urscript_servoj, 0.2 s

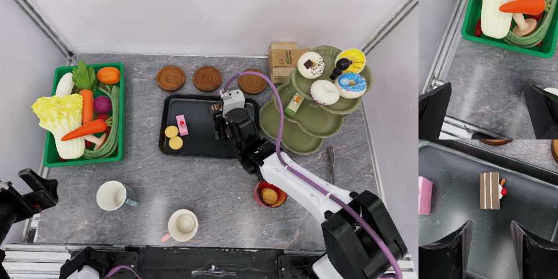R joints 33 110 66 9 13 8, 438 -46 82, 78 28 -56, 33 -94 0, 51. L joints 40 42 52 -49 15 13, 195 420 222, 73 28 -62, 35 -94 0, 92. Camera 150 2 766, 31 0 -95, 2 -100 0
servoj([0.5846, 1.9269, 1.1601, 0.1607, 0.2236, 0.1343]) # right
rq_move(115) # right
servoj([0.7052, 0.7405, 0.8999, -0.8585, 0.2652, 0.2200]) # left
rq_move(1) # left

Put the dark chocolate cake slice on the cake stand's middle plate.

servoj([0.5861, 1.9232, 1.1538, 0.1582, 0.2265, 0.1311]) # right
rq_move(69) # right
